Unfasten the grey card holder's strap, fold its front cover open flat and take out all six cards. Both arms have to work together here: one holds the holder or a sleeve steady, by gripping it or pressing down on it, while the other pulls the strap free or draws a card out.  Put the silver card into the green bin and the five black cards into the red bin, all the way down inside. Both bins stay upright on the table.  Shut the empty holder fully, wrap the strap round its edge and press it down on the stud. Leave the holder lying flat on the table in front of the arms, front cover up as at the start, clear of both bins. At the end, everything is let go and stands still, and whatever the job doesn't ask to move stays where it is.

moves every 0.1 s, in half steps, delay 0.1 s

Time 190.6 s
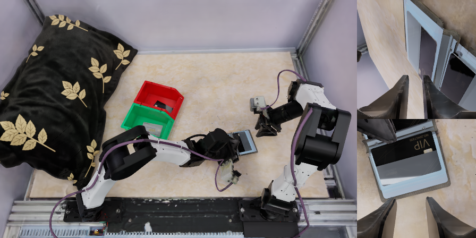C561 R565723359429570499503504600027 L550733350579558520444582486014

R504520497507488495490 L493490496
R502518492501492494490 L497490498
R503518490498494495490 L499494502
R501516489497496496492 L498500503
R500510491499496497494 L497502505
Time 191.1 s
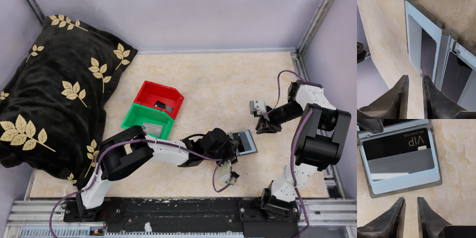C561 R566724359430572499499500600010 L549731348580558518444582487014

R498506495498498499495 L497502505
R499502497498500499495 L498502503
hold
hold
hold
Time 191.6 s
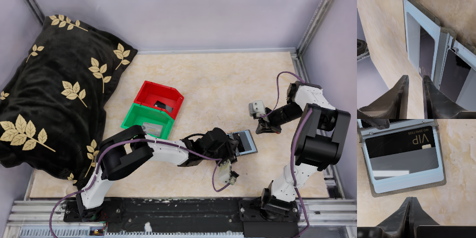C561 R566725358431572498497500600000 L549732349580558518444582487014

R492512498
R488520498
R484528496499504502500
R488518500
R493516505502506501500
R492512507502506501500
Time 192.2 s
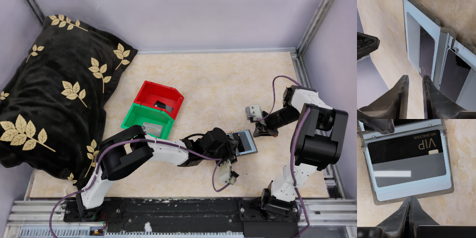C561 R564729357431572497497501600000 L549732349580558518444582487014

R490514506501506503500
R488514505501506503500
R488512505501508503500
R488512505501508503500
R490504506501506503500
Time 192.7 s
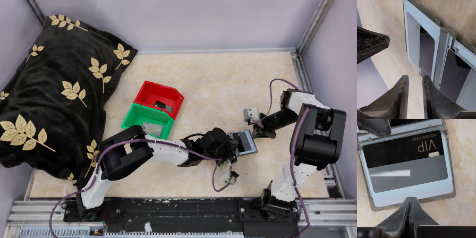C561 R562733356432573498498501600000 L549732349580558518444582487014

R493498508501506503500
R496494507501504503500
R494494506500504504500
R495494504
R495494504
R495494504
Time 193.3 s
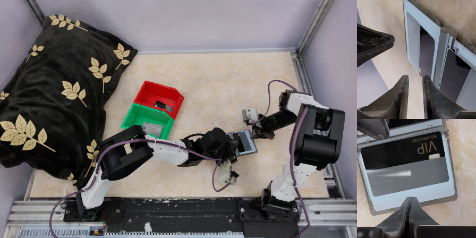C561 R562733357432573498499501600000 L549732349580558518444582487014

R495494504
R497494505
R497496505
R500496504
R501498503
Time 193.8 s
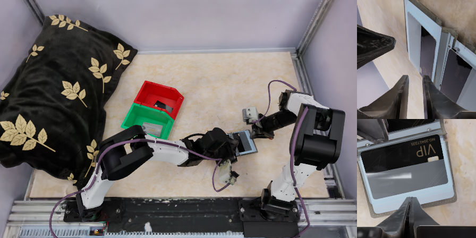C561 R561733357430572499500502600000 L549731349580557518444582487014

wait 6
R501506503
R501512503
R503518504
R503518504
R502524501
R501528498
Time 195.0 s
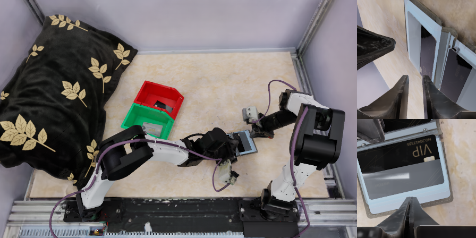C561 R561733358431572500500500600000 L549731349580557518444582487014

R499528497
R498524495
R498520492
R499518490
R498518487
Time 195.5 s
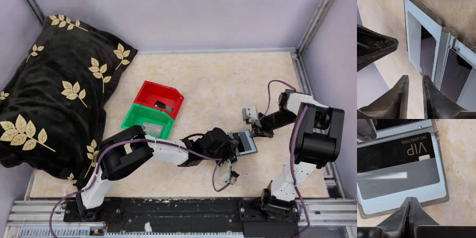C561 R562734359431572501500499600000 L549731349580557518444582487014

R498518487
R498518487
R498514487
R499508493
hold
hold
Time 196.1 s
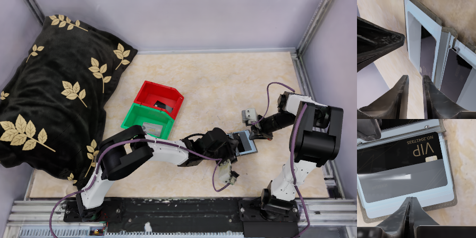C561 R561736358430572499500501600000 L549731349580557518444582487014

hold
R497500498 L495508504
R492500498501496498500 L492512507499502502500
R490500497 L491518509
R492498498 L492514510
R490498497 L493516508501504503500
R489498496501496498500 L494520506501506503500
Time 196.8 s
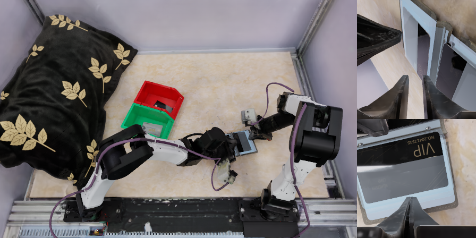C561 R561737357430572499499501600000 L547732350579558519444582486014

R488498498500494500500 L493524505500508504500
R489496496 L493526505498508503500
R489496496 L495524502498508503500
R489496496 L497524496498508503500
R489496496 L499524493498508503500
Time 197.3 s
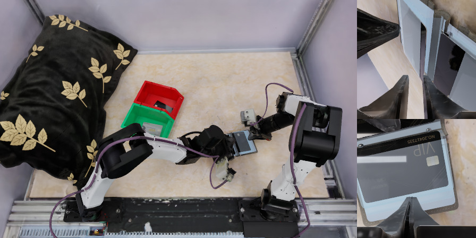C561 R560737357430572499499501600000 L546733352579558519444581486014

R489496496 L501522494498508503500
R489496496 L501522494499508502500
R490496497 L500520496499506502500
R493496496 L499512497
R497496498
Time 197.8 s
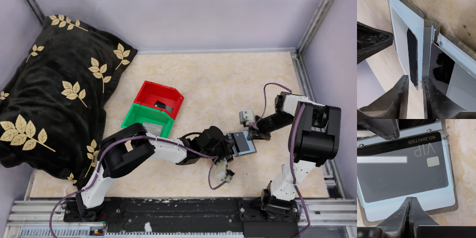C561 R559737357430572497497501600000 L546736351579559516442580488014

L503494499
L502496501
hold
hold
hold
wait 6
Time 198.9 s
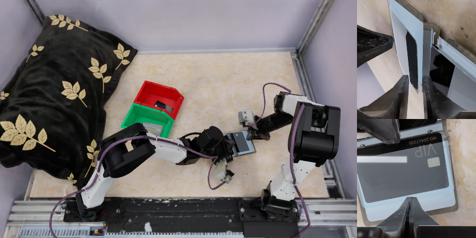C561 R559737357430572497496501600000 L546736351579559516442581488014

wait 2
R503500504
R503500504
R503500504
R503500504
R503500504 L503502502
R503500504 L508504502
R503500504 L511506504
R503500504 L516510504500502500500
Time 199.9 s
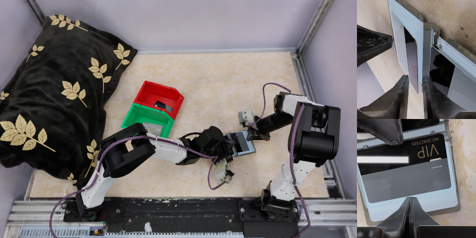C561 R559737356430572496496502600000 L546736351579559516442581488014

L516508504
L516500504
L511498501
L511498501
L511498501
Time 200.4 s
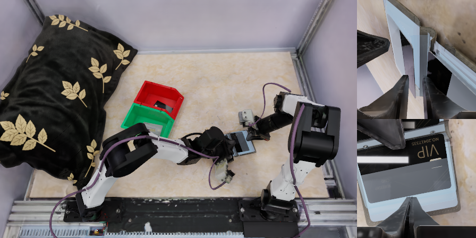C561 R559737356430572496496502600000 L547737351579559516442581488013

L511498501
L508498502
L504500500
hold
hold
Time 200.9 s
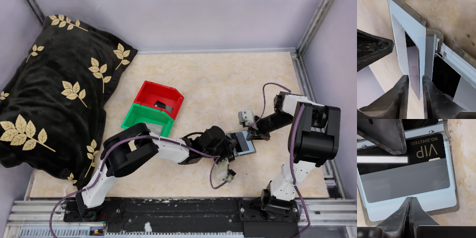C561 R559737357430572497496501600000 L548737352580558516443581488013

L499502497
L499502497
hold
L498502499499500502495
L498502499499500502495
L498502499499500502495
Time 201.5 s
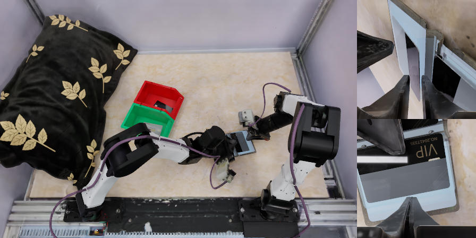C561 R559737357430572497496501600000 L548737351579559515442581488007

L500498500500500500495
L500498500500500500495
hold
hold
L502496501
L502496501501500498506
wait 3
R502510501
R503518504
R503524504
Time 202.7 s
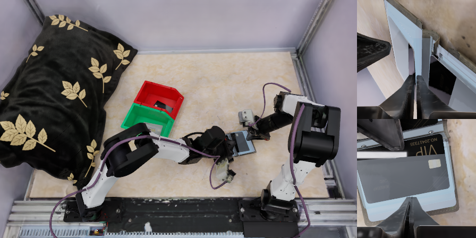C561 R559737357431572497496500600000 L548738351579560515442580488002

R500522500
R501522498
R499520493 L496498500503500495500
R499520490493500501500 L489496499503500490500
R498520487493500501500 L488498498503498490500
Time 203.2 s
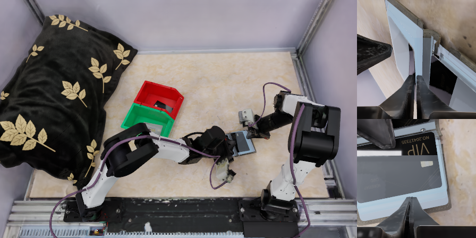C561 R559737359431572499496498600000 L548737351580558515443581489002

R498520487493500501500 L484498496502498488500
R498518487493500501500 L481496497503498486500
R500514488495500502500 L483494498502498488500
R499512490 L488494498500498491500
R499512490 L491494500
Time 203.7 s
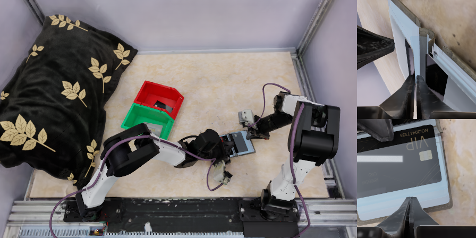C561 R559738359430572499497498600000 L546738351584552516448585491002

R499512490 L491494500
R501510489 L491496500
R501510489 L491496500
R501510489 L493494501
R501510489 L494496499
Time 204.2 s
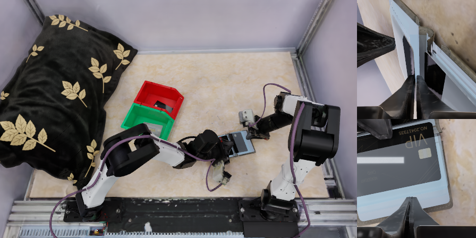C561 R559738359430571499497498600000 L546738351584551517450586491002

R501510489 L496496500
R501510489 L496496500
R501510489 L497496501
R501510489 L497496501
R501510489
